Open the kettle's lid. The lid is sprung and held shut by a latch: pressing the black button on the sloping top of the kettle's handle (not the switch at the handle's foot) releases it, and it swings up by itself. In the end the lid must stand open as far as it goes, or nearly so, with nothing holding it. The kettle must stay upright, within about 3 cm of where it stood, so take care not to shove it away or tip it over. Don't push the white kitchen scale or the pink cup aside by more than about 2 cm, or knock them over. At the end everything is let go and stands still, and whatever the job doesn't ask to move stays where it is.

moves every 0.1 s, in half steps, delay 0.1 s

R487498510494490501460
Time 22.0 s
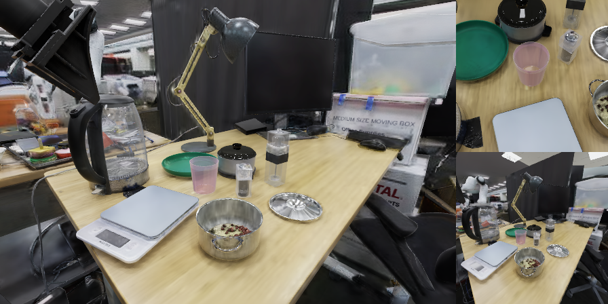C519 R448513341552565556573501431073

R473496521491480504460
R456496534483466508460
R444506538474458512462
R435520537467454515483
R428530533465450516500
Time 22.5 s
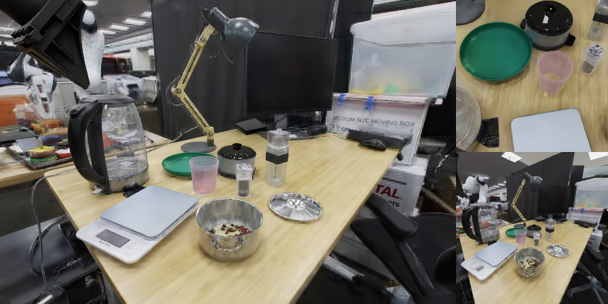C519 R442508350541568561584498446000

R427534528463450517500
R430534523465452516500
R445532509472464515500
R451532503474468512500
R457530502477472511500
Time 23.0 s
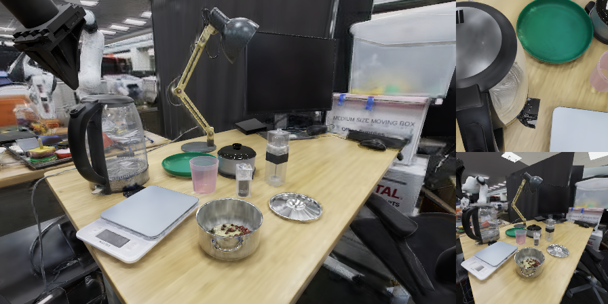C519 R431510357521578559595497470000

R461526506478474510500
R463524507479476511500
R472524499482482510500
R474522496485484509500
R477522495486484508500
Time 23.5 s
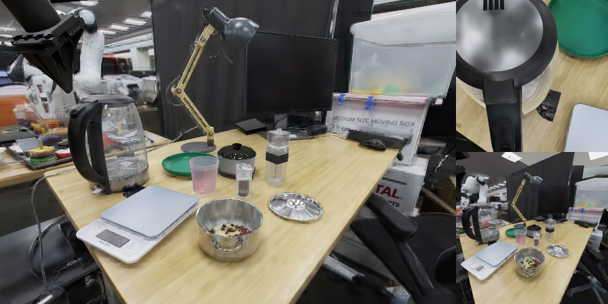C519 R427512360512583555598498481000

R475520499486484508500
R475520503486484508500
R476520501486484508500
R480520497487488506500
R486518492489492507500
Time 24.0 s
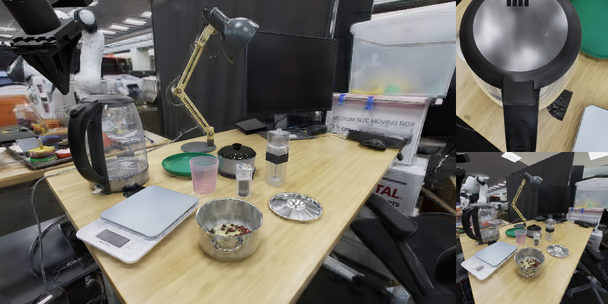C519 R424513362507585553599498489000

R489516491490494505500
R491514492490496505500
R493514493491496506500
R493516493492496505500
R493514493492496505500
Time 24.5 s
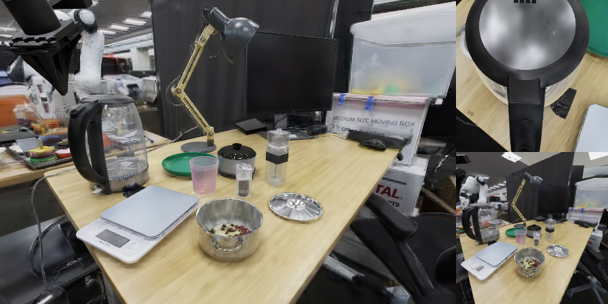C519 R424513362505586551600499491000

R495510492493498503500
R496508495
R498504499
hold
hold
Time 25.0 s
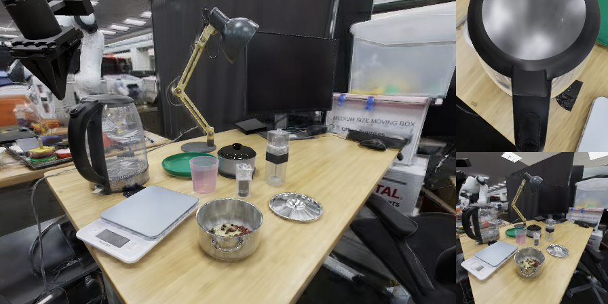C519 R423515361503588548600501492000

hold
R502500508
R502502513
R502502515
R503502518
R505500519
R506500518
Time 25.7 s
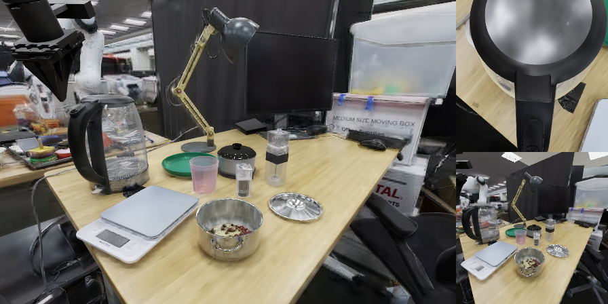C519 R422516362502588547600501493000

R506500520
R507502523506504499500
R508500521506504499500
R507500523506504499500
R508502526507504497500
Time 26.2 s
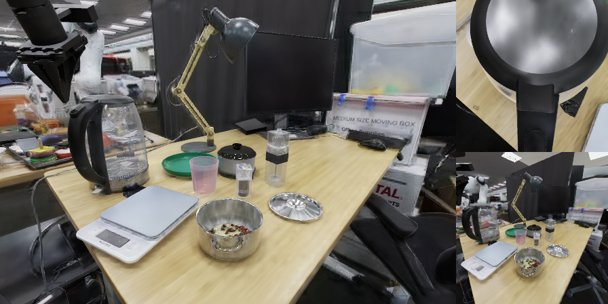C519 R422517364502588547600501494000

R508500526507504497500
R509504524507504497500
R510506522504506498500
R511506521504506498500
R509510520504506498500
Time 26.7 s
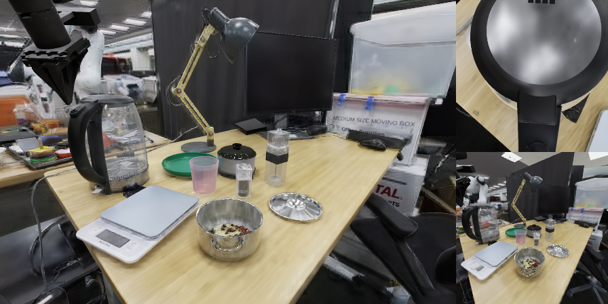C519 R422518367501588547600502494000

R509512515505506496500
R510512513505506496500
R510518511504506498500
R509520508504506498500
R507518507504506498500
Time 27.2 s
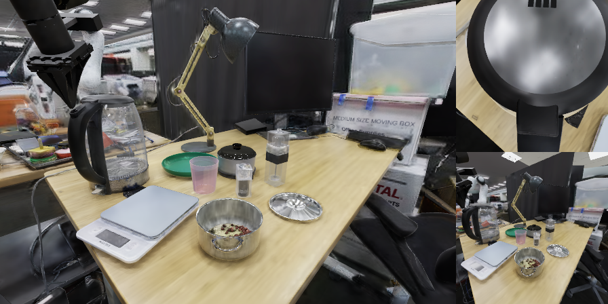C519 R422521368501588548600502494000

R507518507504506498500
R500500500500500500500
R500500500
hold
hold
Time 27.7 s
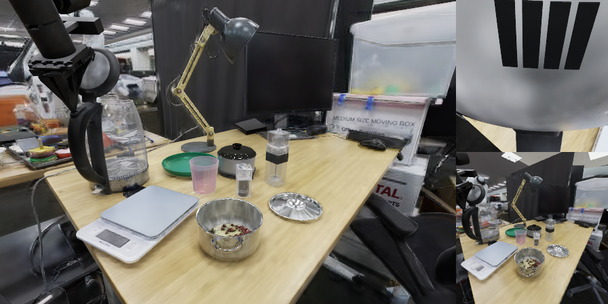C519 R422521368501588548600502494000

hold
hold
R499470483507502500540
R497438463514502499540
R497412437523502497540
R497394416528502496540
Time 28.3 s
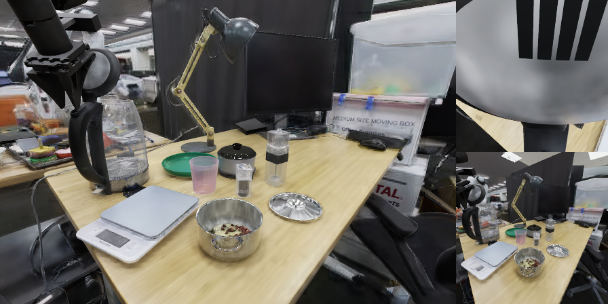C519 R421517366500586551600503494046

R497406414526502495528
R491434419520500498518
R489476449508498502500
R493502470499498506500
R495512485495498504500
